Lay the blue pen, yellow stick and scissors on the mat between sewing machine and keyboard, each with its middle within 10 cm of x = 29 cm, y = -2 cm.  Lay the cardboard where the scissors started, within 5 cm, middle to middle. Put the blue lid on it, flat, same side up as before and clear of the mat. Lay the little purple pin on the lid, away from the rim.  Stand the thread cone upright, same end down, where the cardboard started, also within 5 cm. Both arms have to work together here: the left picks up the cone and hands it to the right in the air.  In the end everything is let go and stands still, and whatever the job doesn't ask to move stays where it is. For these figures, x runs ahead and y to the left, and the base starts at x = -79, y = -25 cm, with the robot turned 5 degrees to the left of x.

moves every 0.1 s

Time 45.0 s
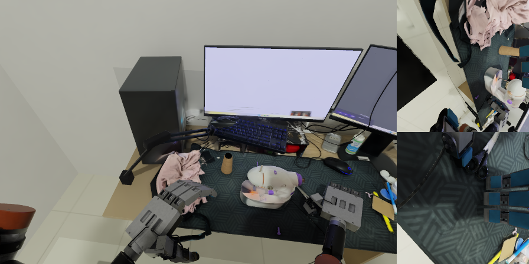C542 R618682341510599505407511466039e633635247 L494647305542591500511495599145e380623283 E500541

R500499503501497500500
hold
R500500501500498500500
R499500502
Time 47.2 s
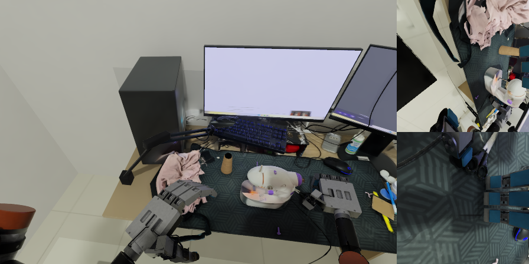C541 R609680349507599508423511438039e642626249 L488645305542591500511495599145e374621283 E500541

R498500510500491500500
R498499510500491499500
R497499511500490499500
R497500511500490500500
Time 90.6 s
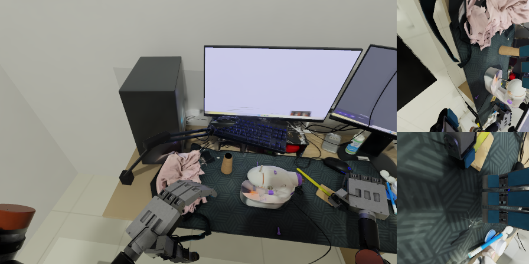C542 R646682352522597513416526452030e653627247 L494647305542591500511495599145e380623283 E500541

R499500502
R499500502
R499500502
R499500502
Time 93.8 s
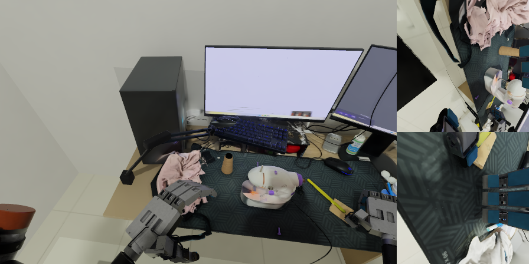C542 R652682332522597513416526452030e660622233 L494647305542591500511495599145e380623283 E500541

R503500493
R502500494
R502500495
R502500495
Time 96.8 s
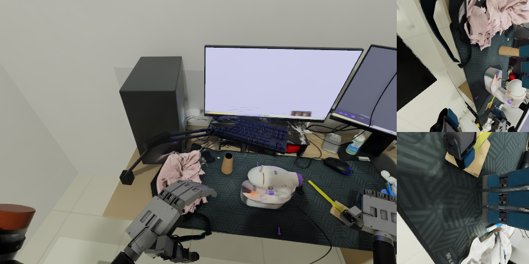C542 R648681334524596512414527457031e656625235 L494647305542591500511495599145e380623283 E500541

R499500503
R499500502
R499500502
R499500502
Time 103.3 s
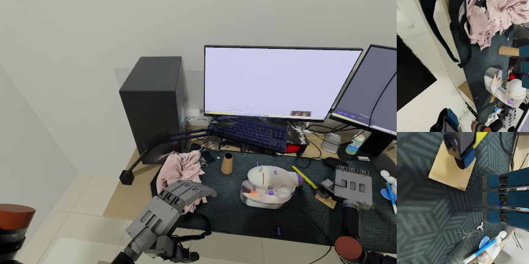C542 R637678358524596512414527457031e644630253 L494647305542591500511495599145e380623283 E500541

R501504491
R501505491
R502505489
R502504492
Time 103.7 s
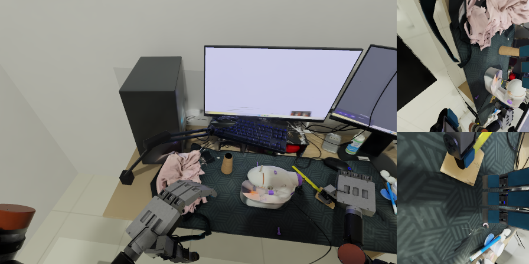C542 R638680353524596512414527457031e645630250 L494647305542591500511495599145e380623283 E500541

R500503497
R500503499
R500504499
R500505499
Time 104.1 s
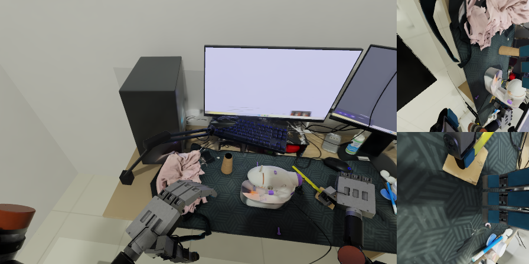C542 R638681353524596512414527457031e645630249 L494647305542591500511495599145e380623283 E500541

R501503497
R502501494
R503500493
R503500493
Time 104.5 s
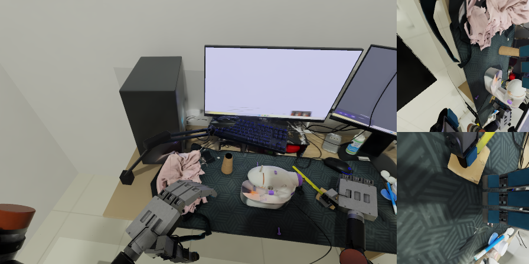C542 R639682350524596512414527457030e646630248 L494647305542591500511495599145e380623283 E500541

R503500493
R503500493
R503500493
R503501493
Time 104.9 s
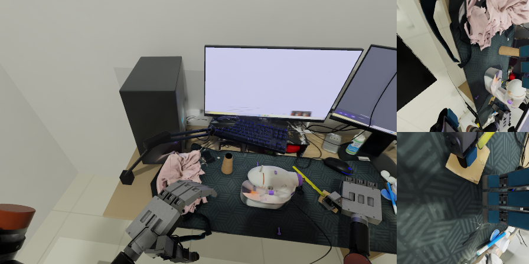C542 R640682347524596512414527457030e648630246 L494647305542591500511495599145e380623283 E500541

R504501494
R504500494
R503500493
R503500493
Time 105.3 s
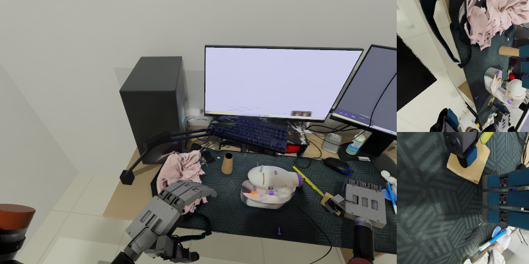C542 R641682345524596512414527457030e649629243 L494647305542591500511495599145e380623283 E500541

R503500493
R503501493
R503501493
R503500493
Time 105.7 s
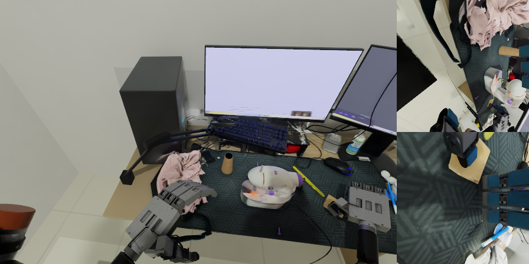C542 R642682342524596512414527457030e651628241 L494647305542591500511495599145e380623283 E500541

R503500493
R503500493
R503500493
R503500493
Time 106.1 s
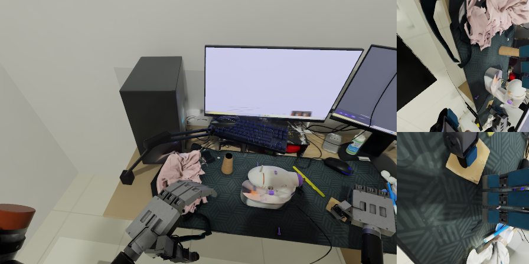C542 R644682339524596512414527457030e652628239 L494647305542591500511495599145e380623283 E500541

R503501493
R503501494
R503500494
R503500493
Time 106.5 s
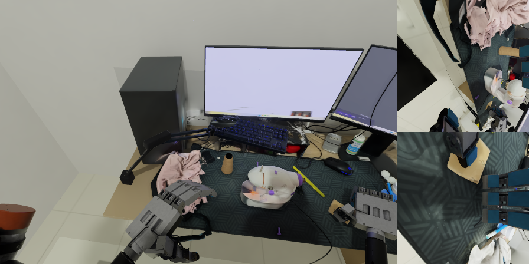C542 R645682336524596512414527457030e653627237 L494647305542591500511495599145e380623283 E500541

R502500496
R502500496
R502500495
R502501496
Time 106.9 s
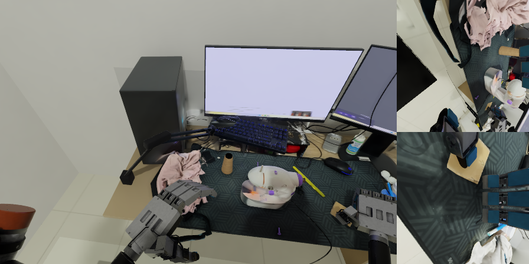C542 R645682334524596512414527457030e654626236 L494647305542591500511495599145e380623283 E500541

R502500496
R502500495
R502500496
R501500497
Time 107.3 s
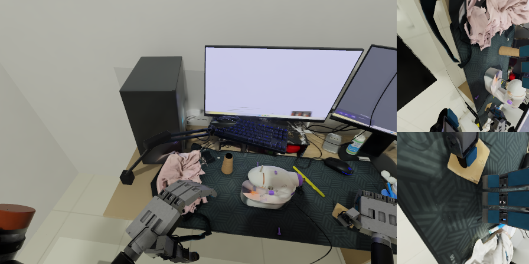C542 R646682333524596512414527457030e655626235 L494647305542591500511495599145e380623283 E500541

R500496499
R500493500
R500492500
R500491500
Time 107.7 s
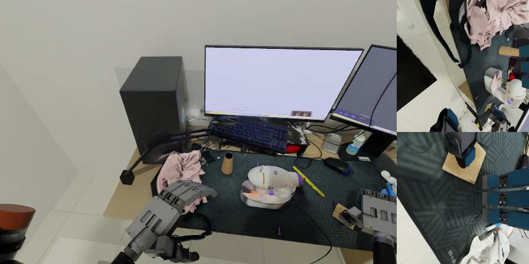C542 R646679332524596512414527457031e656625234 L494647305542591500511495599145e380623283 E500541

R501495500
hold
hold
hold
R497500505500501501500
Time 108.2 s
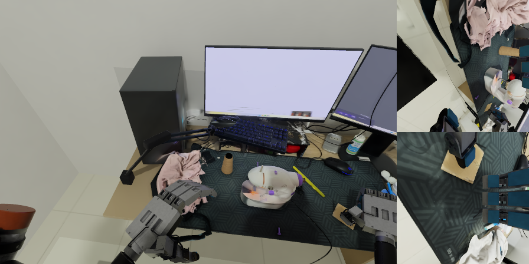C542 R646678333524596511414526457031e656625235 L494647305542591500511495599145e380623283 E500541

R495501511
R494500513
R494500512500501500500
R494500512
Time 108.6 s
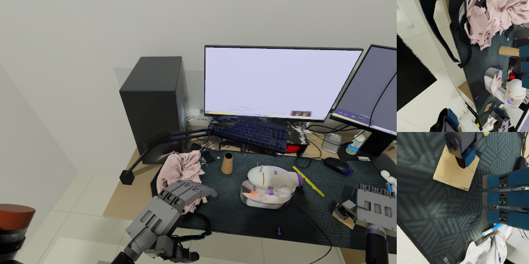C542 R644678337523597511413526458031e654627238 L494647305542591500511495599145e380623283 E500541

R494500513500501501500
R495500513
R494500513500501501500
R494500513
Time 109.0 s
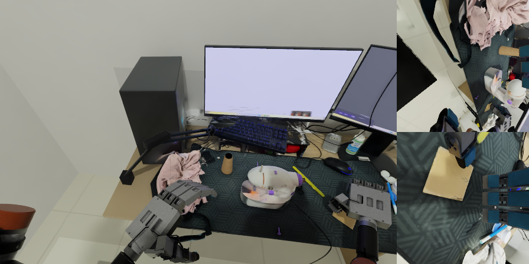C542 R641678344522597510412525459031e650629243 L494647305542591500511495599145e380623283 E500541

R494500512499501501500
R494500512
R494500513
R495500513
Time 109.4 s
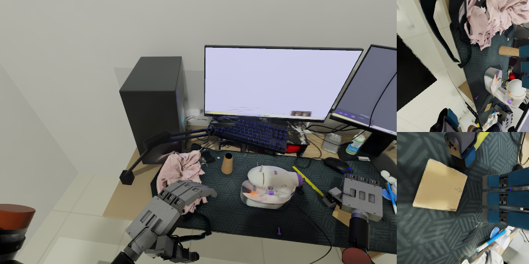C542 R639679349522597509411523460031e647630247 L494647305542591500511495599145e380623283 E500541

R495500513500501501500
R494500512
R494500512
R494500513500501501500
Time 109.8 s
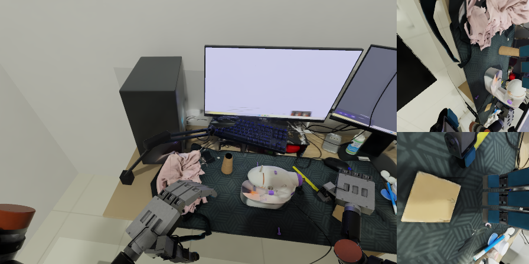C542 R637679354521597509411522461031e643631251 L494647305542591500511495599145e380623283 E500541

R494500513
R494500513500501501500
R495501512
R497504506
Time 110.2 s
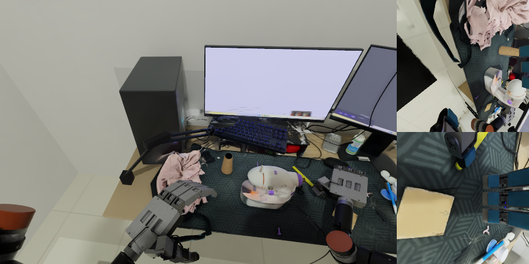C542 R635680359520598508410521462031e639631255 L494647305542591500511495599145e380623283 E500541

R498506502
R499506501
R500506500
R499503506500495500500
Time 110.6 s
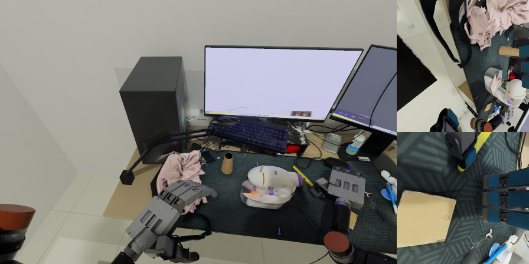C542 R634682360519598509410521462031e638632256 L494647305542591500511495599145e380623283 E500541

R498501512499489500500
R499500511500489499500
R499499510500491499500
R498499509500492500500
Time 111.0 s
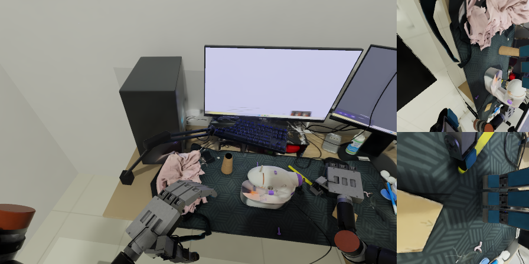C542 R633683365518598511417521448030e644629257 L494647305542591500511495599145e380623283 E500541

R498499508500492500500
R498500507500493499500
R498500506500495499500
R497500506500495500500
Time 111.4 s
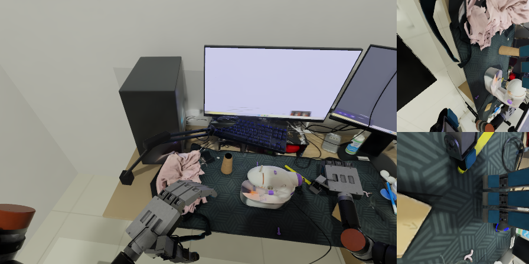C542 R632682368516598513424521439030e648626258 L494647305542591500511495599145e380623283 E500541

R497499505500495500500
R498499504500496499500
R497500504500496500500
R497500504500496500500
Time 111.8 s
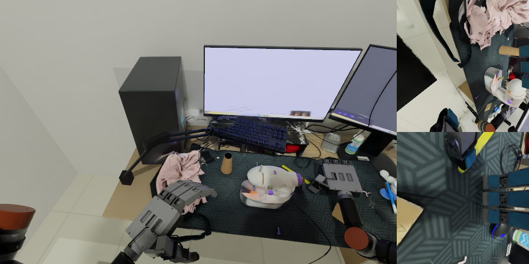C542 R630682370515598514428521434030e649625259 L494647305542591500511495599145e380623283 E500541

R499500503
R499500502500498500500
R498500502500497500500
R498500502
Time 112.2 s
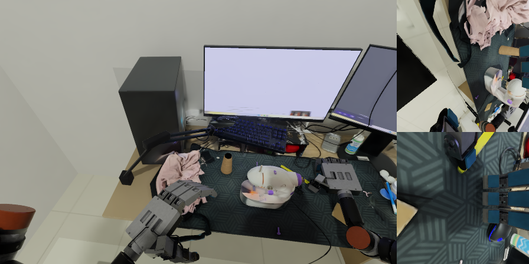C542 R629682371515598515430521432030e650624260 L494647305542591500511495599145e380623283 E500541

R498500502500498500500
R498500502500497500500
R499500502
R499500502500499499500
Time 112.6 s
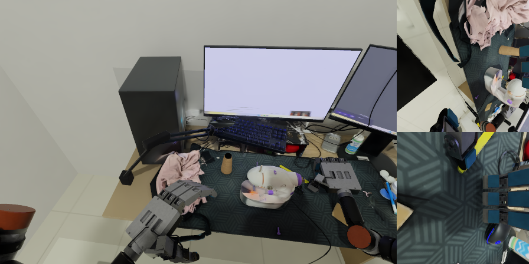C542 R629682372515598515432521430030e651623261 L494647305542591500511495599145e380623283 E500541

R498500502499498500500
R498500501
R499500501500498500500
R498500502
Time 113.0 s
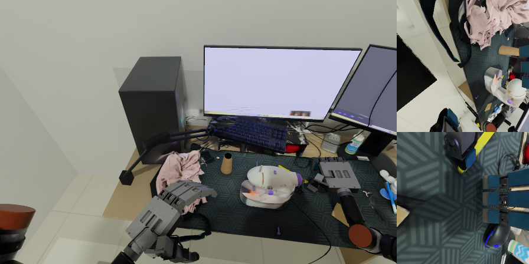C541 R622680372514598515434520428030e645620261 L488645305542591500511495599145e374621283 E500541

R499500502500499499500
R498500502500498500500
R498500501
R499500501500498499500
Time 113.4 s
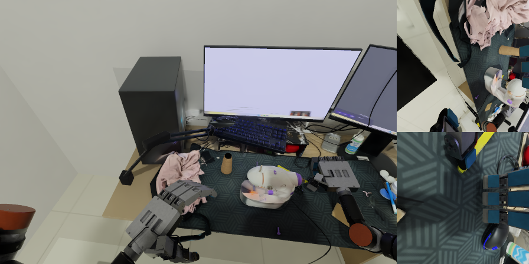C541 R621680373514598515435521426030e645620262 L488645305542591500511495599145e374621283 E500541

hold
hold
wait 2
R495500503500496500500
R490500506500492500500
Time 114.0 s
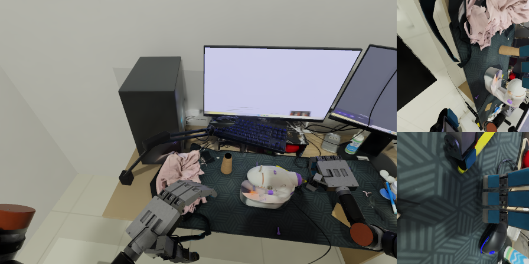C541 R619680374513598516440521423030e646619263 L488645305542591500511495599145e374621283 E500541

R489499508500491500500
R491500507500493500500
R491500506500493499500
R489500505500492499500
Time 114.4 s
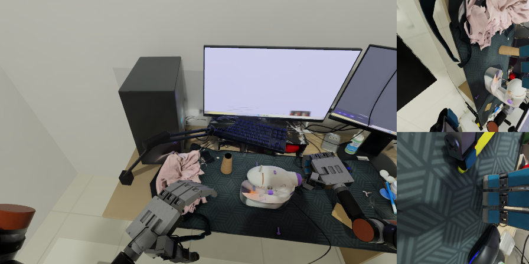C541 R614680377511598518450521416030e647616267 L488645305542591500511495599145e374621283 E500541

R489499506500493500500
R491500505500494500500
R491500504500494499500
R489500504500494499500
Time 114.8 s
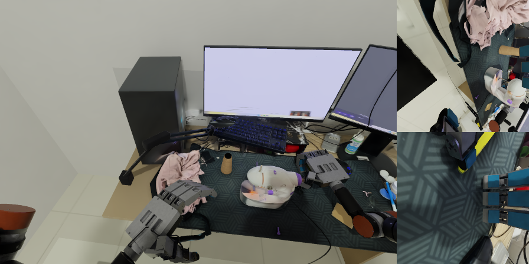C541 R610680379509598519458521412030e646615270 L488645305542591500511495599145e374621283 E500541

R493500503500496500500
R494500503500496500500
R492500503500496500500
R492500503500496499500
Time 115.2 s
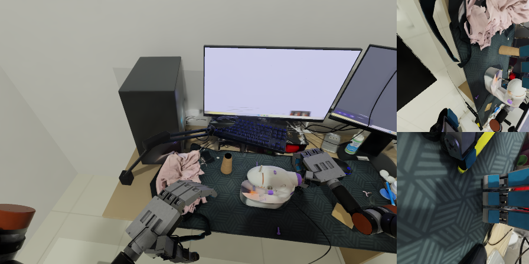C541 R607680380508598519464521409030e645613273 L488645305542591500511495599145e374621283 E500541

R496495501
R500490500
R504489499
R507489497
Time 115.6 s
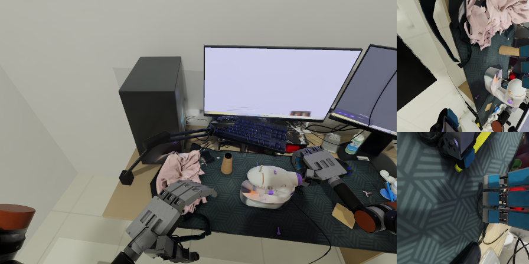C542 R612679380508598519465521409032e654614273 L494647305542591500511495599145e380623283 E500541

R508489496
R507490497
R504495499
R501499500
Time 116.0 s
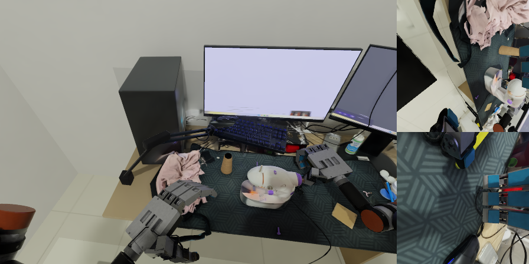C542 R615676379508598519465521409032e658612270 L494647305542591500511495599145e380623283 E500541

R500500500
hold
R526496496502506499500e509499489
R585487485505518496500e526496466
R627479472506527493500e536490450
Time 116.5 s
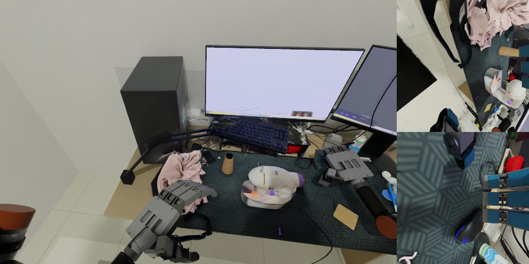C542 R640671375517596522450528418032e664611263 L494647305542591500511495599145e380623283 E500541

R604479473504522493500e528489460
R542491487501509497500e511494483
R508499498
hold
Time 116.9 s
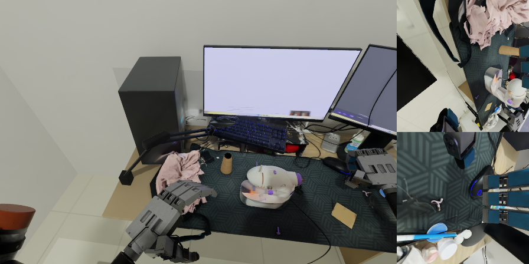C541 R653665369524595521440532427032e664606254 L488645305542591500511495599145e374621283 E500541

hold
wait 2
R513505498500503500500e500500500
R545514493501510499500e498503500
R578518486502517496500e496505499
